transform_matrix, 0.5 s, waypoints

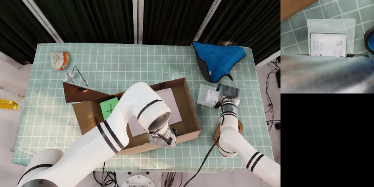R 517 -351 50, 5 22 -97, 97 -26 -1, 73, tips -21 83 135, -30 144 144, -35 81 90, -47 85 70, -64 83 60. L 391 -55 224, 73 26 -63, -65 -4 -76, 97, tips 42 69 138, 53 156 137, 46 80 79, 61 79 68, 78 78 56. Camera 301 20 844, 28 -1 -96, 3 -100 2
right matrix: 0.258 0.965 0.048 0.517 0.940 -0.262 0.220 -0.351 0.224 -0.012 -0.974 0.050; gripper: 0.073; thumb: -0.021 0.083 0.135; index: -0.030 0.144 0.144; middle: -0.035 0.081 0.090; ring: -0.047 0.085 0.070; little: -0.064 0.083 0.060
left matrix: 0.226 -0.646 0.729 0.391 -0.964 -0.038 0.265 -0.055 -0.143 -0.762 -0.631 0.224; gripper: 0.097; thumb: 0.042 0.069 0.138; index: 0.053 0.156 0.137; middle: 0.046 0.080 0.079; ring: 0.061 0.079 0.068; little: 0.078 0.078 0.056

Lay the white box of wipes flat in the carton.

right matrix: 0.255 0.965 0.056 0.519 0.941 -0.261 0.216 -0.351 0.223 -0.002 -0.975 0.053; gripper: 0.026; index: -0.030 0.145 0.144
left matrix: 0.231 -0.559 0.796 0.386 -0.966 -0.031 0.258 -0.056 -0.120 -0.829 -0.547 0.276; gripper: 0.104; thumb: 0.041 0.069 0.137
